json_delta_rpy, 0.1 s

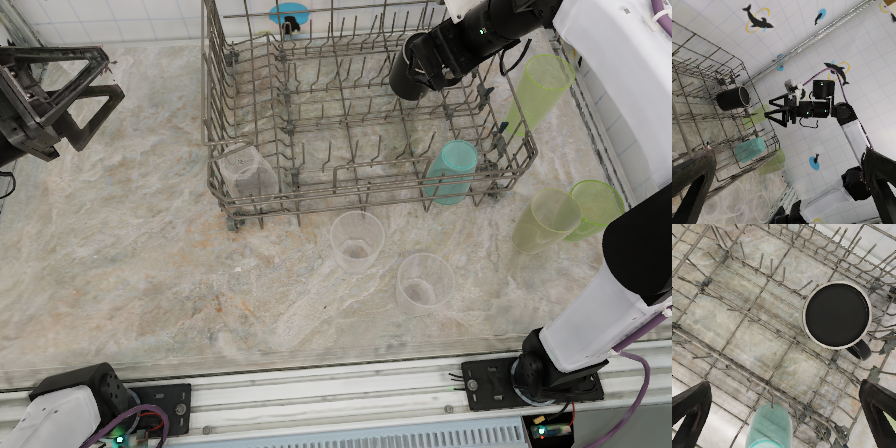R 420 -188 240, 46 29 -84, 56 -83 3, 95. L 273 194 375, 55 -84 -1, -43 -30 85, 96. Camera -48 -4 686, 44 -4 -90, -8 -100 0

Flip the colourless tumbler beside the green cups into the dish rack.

{"right": {"position": {"x": -12.8, "y": 1.5, "z": 2.8}, "rotation": {"roll": -0.1, "pitch": 0.3, "yaw": 0.3}}}
